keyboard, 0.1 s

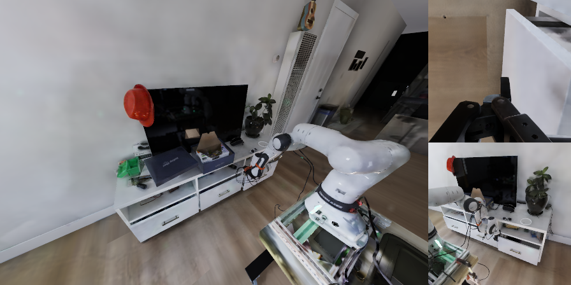R 411 996 897, -2 99 17, -51 -15 85, 56. Camera 1242, 1 54 84, 100 -2 0

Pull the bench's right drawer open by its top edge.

> d5 s9 k1 x1
